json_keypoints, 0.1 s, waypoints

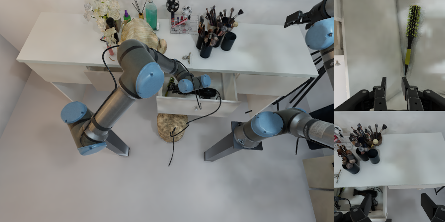R 374 -516 425, 51 1 -86, -2 -100 -2, 88. L 333 -8 -114, 21 60 -77, -10 -78 -62, 31. Camera -277 11 935, 39 1 -92, 6 -100 2
{"right": {"points": [312.9, -516.5, 528.4, 374.9, -461.9, 426.0, 372.9, -569.5, 424.1]}, "left": {"points": [307.9, -79.3, -20.9, 330.5, -27.5, -129.8, 335.6, 12.0, -98.0]}}

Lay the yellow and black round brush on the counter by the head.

{"left": {"points": [310.6, -80.0, -32.2, 333.4, -28.2, -141.1, 338.4, 11.4, -109.3]}}
